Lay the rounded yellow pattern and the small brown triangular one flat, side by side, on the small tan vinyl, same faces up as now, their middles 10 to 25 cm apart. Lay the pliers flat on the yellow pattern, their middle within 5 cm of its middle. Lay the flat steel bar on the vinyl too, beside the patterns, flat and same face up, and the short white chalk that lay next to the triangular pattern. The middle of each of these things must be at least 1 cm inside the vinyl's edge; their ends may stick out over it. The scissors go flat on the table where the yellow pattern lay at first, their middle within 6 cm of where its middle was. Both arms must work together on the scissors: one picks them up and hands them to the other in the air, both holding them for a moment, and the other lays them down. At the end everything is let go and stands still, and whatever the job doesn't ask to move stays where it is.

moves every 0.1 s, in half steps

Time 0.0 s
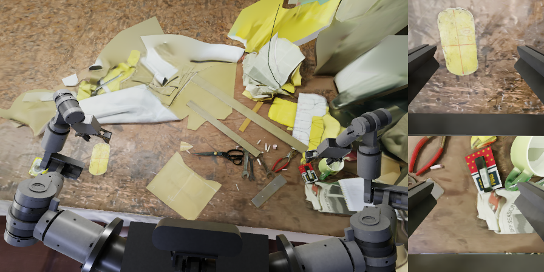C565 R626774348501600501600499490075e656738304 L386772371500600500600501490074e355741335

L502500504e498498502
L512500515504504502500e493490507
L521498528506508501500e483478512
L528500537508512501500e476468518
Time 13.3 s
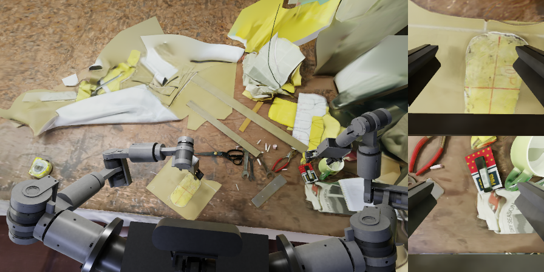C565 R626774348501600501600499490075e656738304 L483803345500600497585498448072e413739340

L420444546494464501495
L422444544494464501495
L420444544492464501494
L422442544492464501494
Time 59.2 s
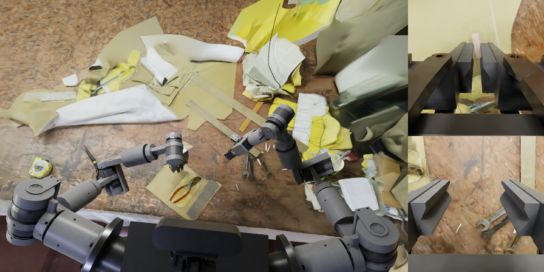C565 R532765358478595521568499573051e594740324 L474806350500600500580501560007e408747333

hold
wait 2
L500508500
L500514500
L500516500
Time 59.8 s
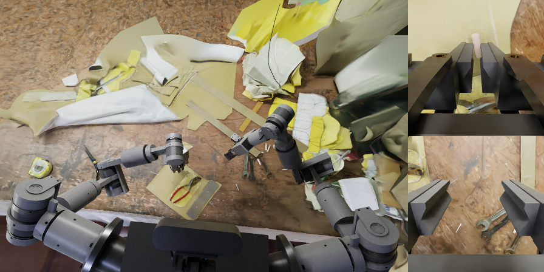C565 R532765358478595521568499573051e594740324 L475807350500600500580500560007e408748333

L500518500
L500514500e489496509
L500508500e489492513
L498502500500502500514
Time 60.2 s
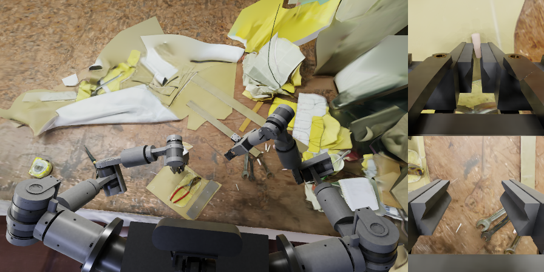C565 R532765358478595521568499573051e594740324 L475810350500600500580500560007e406747333

L500500500500500500513
L500500500500500500510
hold
hold
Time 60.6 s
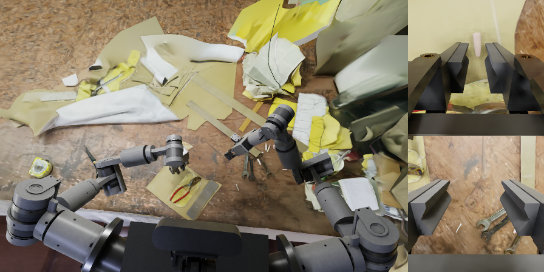C565 R532765358478595521568499573051e594740324 L474810350500600500580500560017e406747334

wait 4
L500488500
L500476500
L506452522500484500540
L510432543500470500540
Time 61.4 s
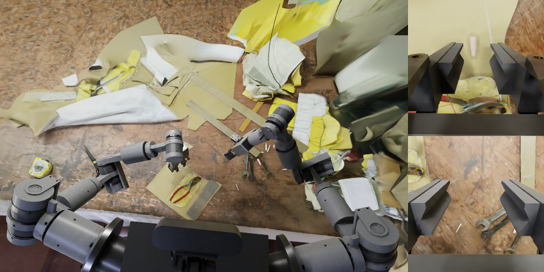C565 R532765358478595521568499573051e594740324 L475803353500600500575500566037e408745336

L509456529500482500533
L503488508500496500514e499490512
L500500500500500500505e493496507
hold
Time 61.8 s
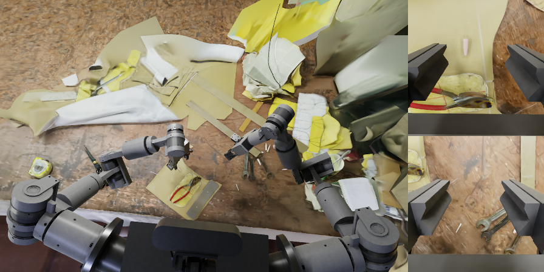C565 R532765358478595521568499573051e594740324 L476799355500600500572501570059e410742338

hold
hold
L503502508500494500500e500498502
L513508531500476498500e508494503
L524516556500456498500e518490504
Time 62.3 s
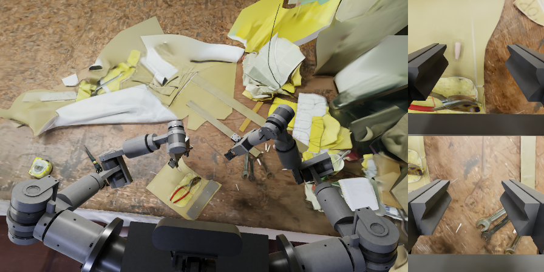C565 R532765358478595521568499573051e594740324 L476800358500600499565500576059e411742339

L525524576500442498500e529484507
L522530584500436500500e531480507
L516532581500436500500e533480507
L507532570500442502500e529482505
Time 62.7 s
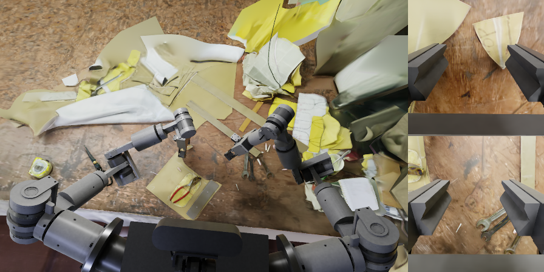C565 R532765358478595521568499573051e594740324 L481808377500600499518501598059e418738340

L503526554500454502500e525484506
L501516532500474500500e512490503
L501504512502492500500e504498502
hold
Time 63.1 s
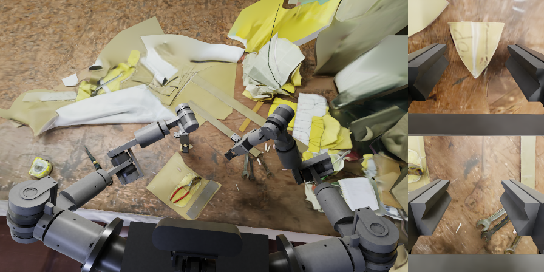C565 R532765358478595521568499573051e594740324 L481810383500600500501500600059e420736341

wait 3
L500502500
L500504500
L500504498
L502506498
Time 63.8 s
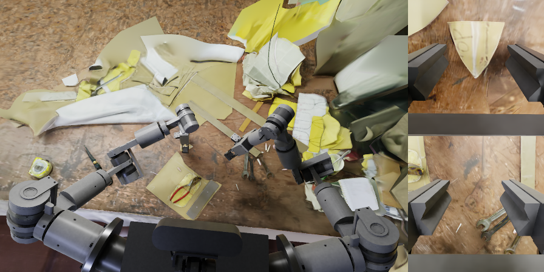C565 R532765358478595521568499573051e594740324 L481811383500600500501500600059e420736341

L500504500
L500504500
L500506500
L500506498
